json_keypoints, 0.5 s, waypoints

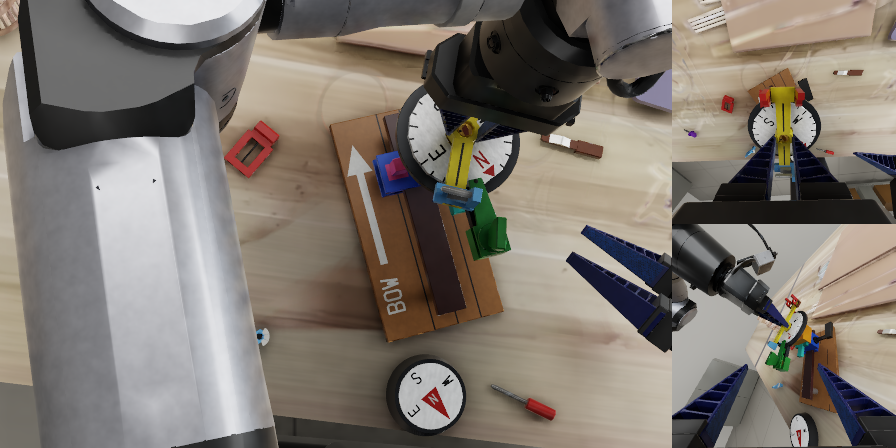R 247 -64 191, 53 82 -20, 39 -45 -80, 102. L 342 45 174, -4 4 -100, -11 -99 -3, 25. Camera 126 220 847, 17 -10 -98, 9 -99 12
{"right": {"points": [182.9, -162.3, 215.0, 223.0, -36.2, 240.0, 270.8, -91.2, 141.8]}, "left": {"points": [346.7, 39.9, 293.6, 340.0, 22.4, 173.1, 344.8, 66.6, 174.6]}}

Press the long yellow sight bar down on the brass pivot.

{"right": {"points": [182.1, -161.7, 214.4, 222.7, -35.9, 241.3, 270.8, -90.6, 141.7]}, "left": {"points": [347.2, 41.0, 291.7, 341.4, 34.5, 171.6, 343.5, 54.4, 172.0]}}
